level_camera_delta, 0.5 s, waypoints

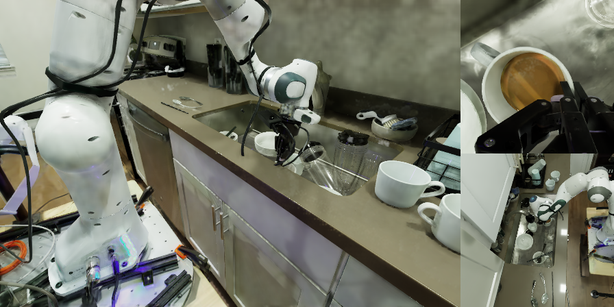R 172 436 688, -16 98 -10, -16 8 98, 7. Camera 348, -1 50 87, 100 2 0

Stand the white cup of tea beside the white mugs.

R495311474501500500493
